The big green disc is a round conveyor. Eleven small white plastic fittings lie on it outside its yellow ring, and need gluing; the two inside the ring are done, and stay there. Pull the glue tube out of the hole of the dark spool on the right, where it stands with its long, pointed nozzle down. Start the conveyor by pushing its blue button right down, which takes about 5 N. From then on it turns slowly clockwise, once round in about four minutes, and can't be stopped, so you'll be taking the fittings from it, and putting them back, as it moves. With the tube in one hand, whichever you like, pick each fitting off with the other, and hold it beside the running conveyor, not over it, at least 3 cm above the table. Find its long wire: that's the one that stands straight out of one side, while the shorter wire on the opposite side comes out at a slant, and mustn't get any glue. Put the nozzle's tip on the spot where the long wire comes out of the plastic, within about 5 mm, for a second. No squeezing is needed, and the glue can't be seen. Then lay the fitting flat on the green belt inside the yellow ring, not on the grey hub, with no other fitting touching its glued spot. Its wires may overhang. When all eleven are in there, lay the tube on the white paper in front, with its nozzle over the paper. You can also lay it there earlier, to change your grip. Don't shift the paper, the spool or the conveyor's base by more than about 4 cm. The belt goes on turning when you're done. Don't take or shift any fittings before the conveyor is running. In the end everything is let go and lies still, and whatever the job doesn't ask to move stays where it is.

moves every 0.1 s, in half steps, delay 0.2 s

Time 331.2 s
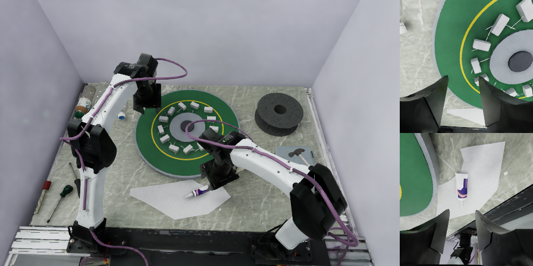C557 R507696324492600502545505411045 L450684397498593536600500505053

hold
hold
hold
hold
hold
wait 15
done
